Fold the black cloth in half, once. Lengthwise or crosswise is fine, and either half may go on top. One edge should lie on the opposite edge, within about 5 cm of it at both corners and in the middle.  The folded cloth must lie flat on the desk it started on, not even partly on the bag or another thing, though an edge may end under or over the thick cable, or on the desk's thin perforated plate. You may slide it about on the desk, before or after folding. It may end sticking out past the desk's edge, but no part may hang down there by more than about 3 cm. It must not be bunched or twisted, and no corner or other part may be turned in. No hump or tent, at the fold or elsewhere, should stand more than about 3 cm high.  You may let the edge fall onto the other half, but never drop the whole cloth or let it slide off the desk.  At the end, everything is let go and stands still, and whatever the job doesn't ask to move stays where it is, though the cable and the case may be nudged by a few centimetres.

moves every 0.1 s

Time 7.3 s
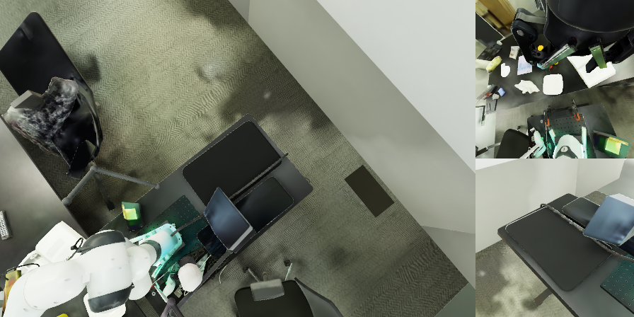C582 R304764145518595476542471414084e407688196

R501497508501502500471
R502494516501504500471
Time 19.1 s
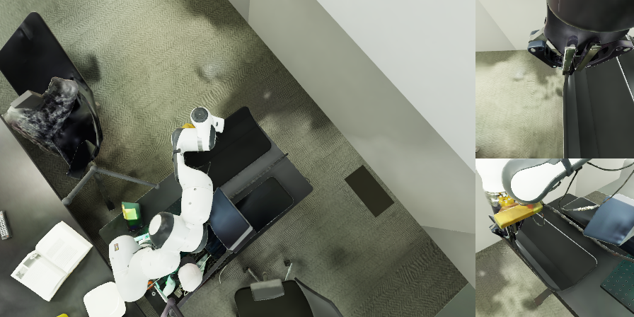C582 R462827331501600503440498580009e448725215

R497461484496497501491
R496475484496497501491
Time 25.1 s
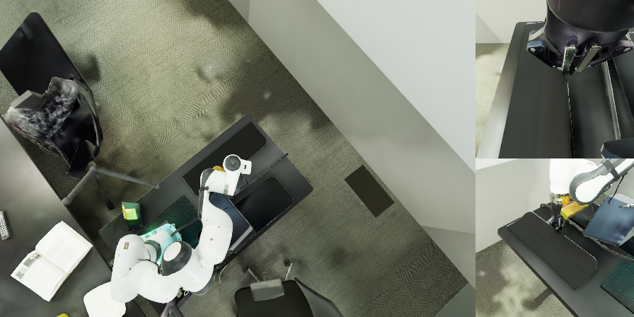C582 R495850282500600500438500578015e458723187

R499515504499500500525
R502508505500501500517
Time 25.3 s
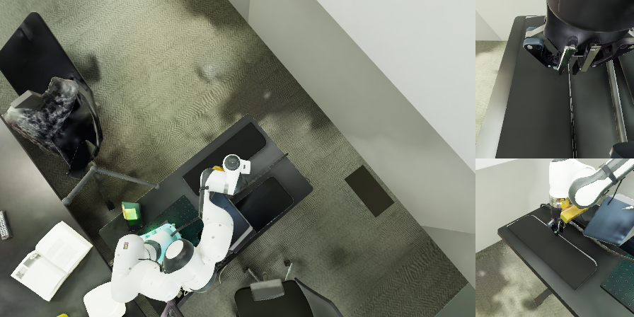C582 R493853282499600499437500578028e459725188

R505500505501501499508
R506494503
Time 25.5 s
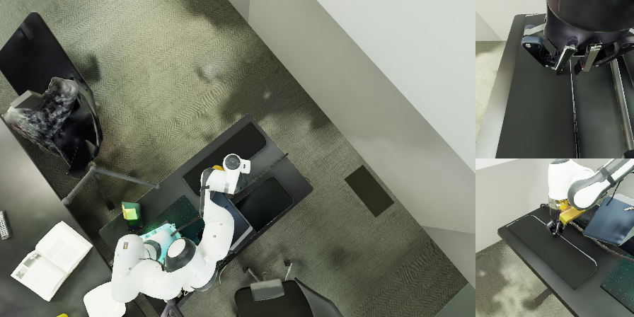C582 R494855283499600500438499578036e460727188

R505492500
R502493499
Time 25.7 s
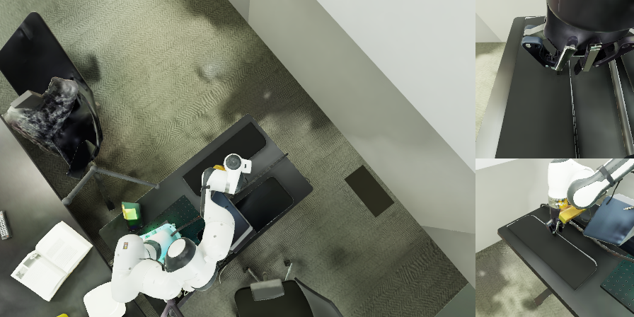C582 R495854284499600500438499579036e460727188

R499494498
R498495498
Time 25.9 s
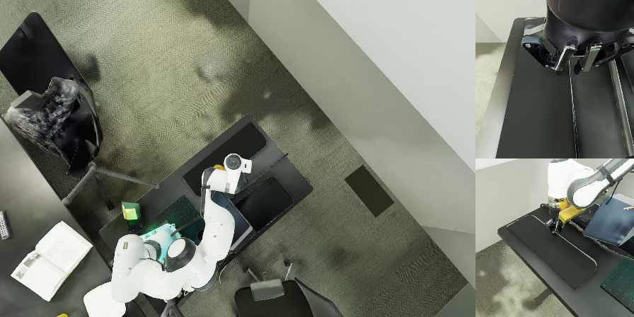C582 R495854284500600501438499579036e460727188

R498496497
R498497496
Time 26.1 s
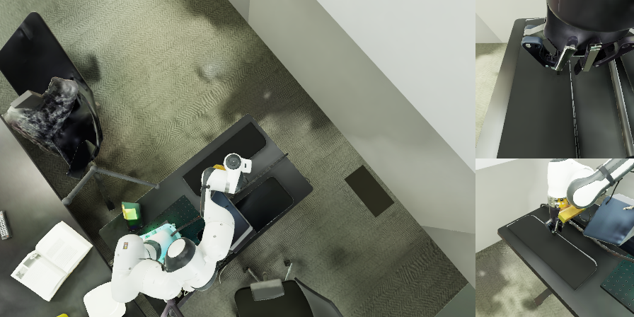C582 R495854284500600501438499579036e460727188

R497485497499500500520
R495474499499500500520
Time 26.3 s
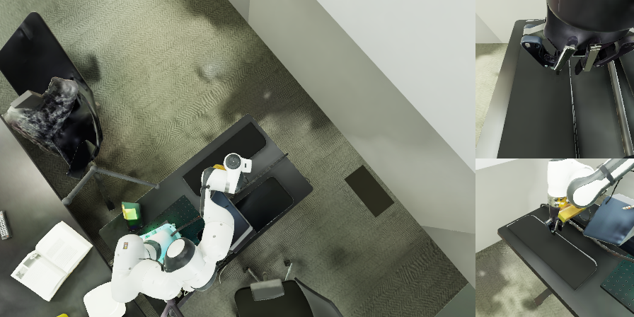C582 R495852285501600501438499578044e460726188

R492453501499500501516
R489437501498501501508
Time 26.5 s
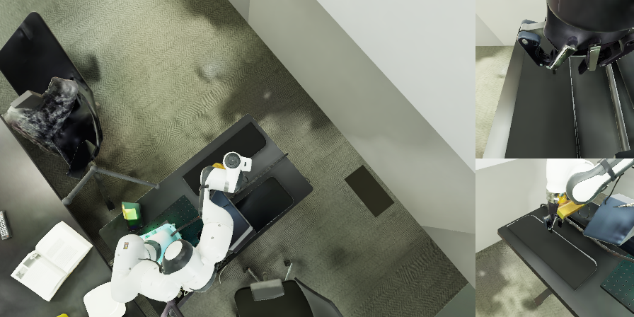C582 R495846287501600503438498579056e458723187

R487426500497500502500
R486422499496499501500
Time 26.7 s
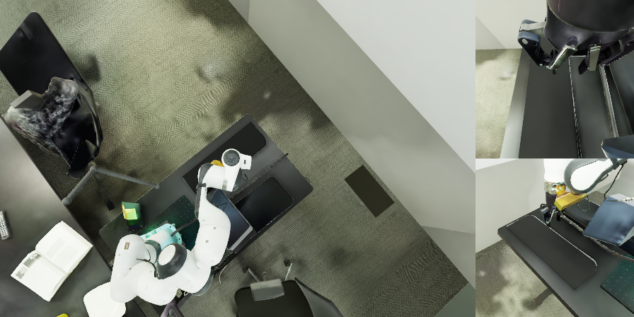C582 R494835289501600503440498580056e455718186

R486433496496498502500
R488446494496498502500
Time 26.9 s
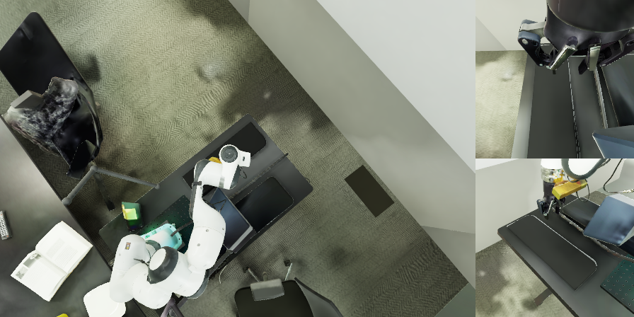C582 R493824291502600502440499580056e451713185

R490469491497498503500
R493487490497498503500
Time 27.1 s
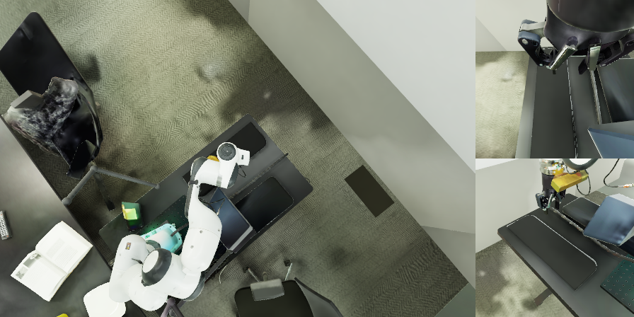C582 R493818291503600502440501580056e449710185

R494498490498498504500
R494503491498498504500
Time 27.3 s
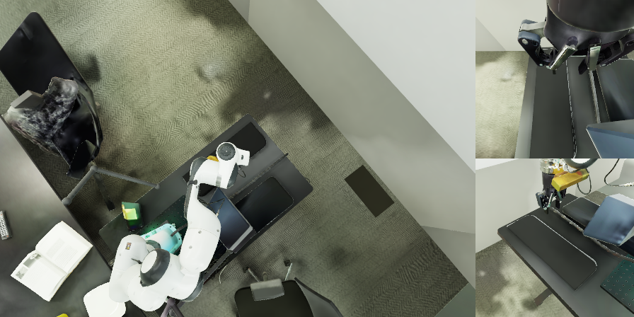C582 R493817290504600501440501580056e448709185

R494502493499498504500
R494501494499498504500
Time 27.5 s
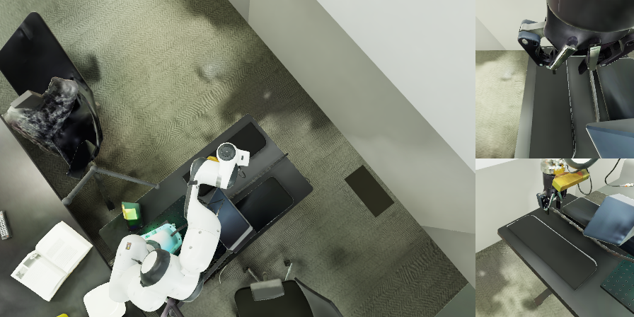C582 R492818289502600501440501580056e448709185

R495500495499498504500
R497499497499498502500
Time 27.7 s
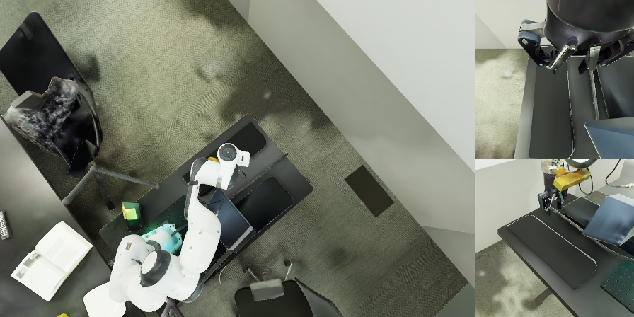C582 R491818288501600500439500579056e448709184

R498499499
hold
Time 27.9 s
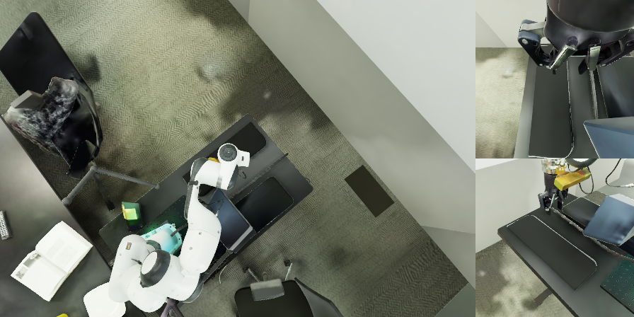C582 R491818288500600500438500579056e448709184

hold
hold
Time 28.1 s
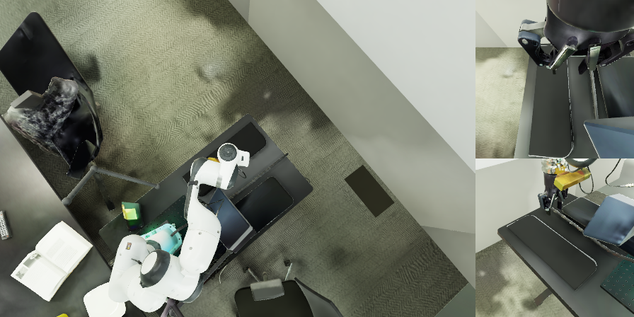C582 R491818288500600500438500578056e448709184

hold
hold
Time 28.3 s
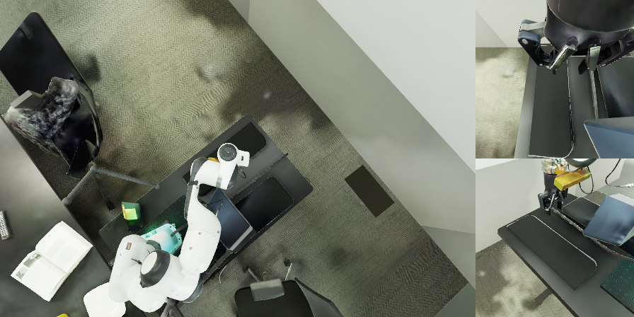C582 R491818288500600500438500578056e448709184

hold
hold
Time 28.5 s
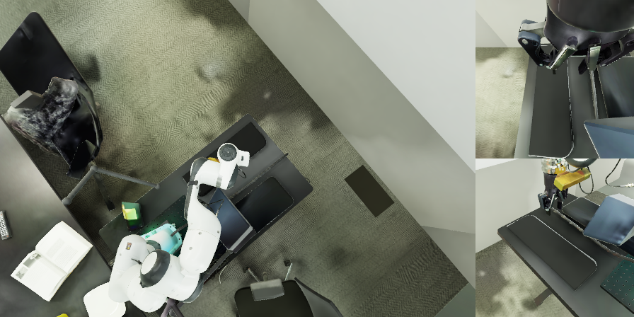C582 R491818288500600500438500578056e448709184

hold
hold
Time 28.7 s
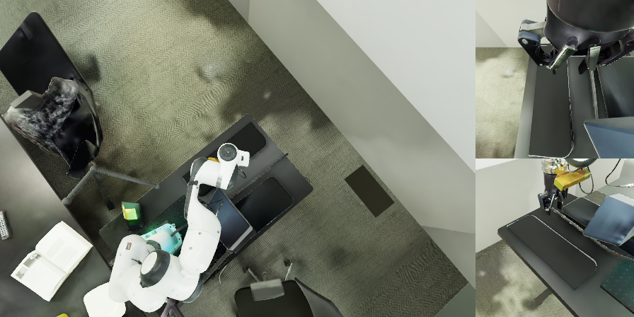C582 R491818288500600500438500578056e448709184

hold
hold
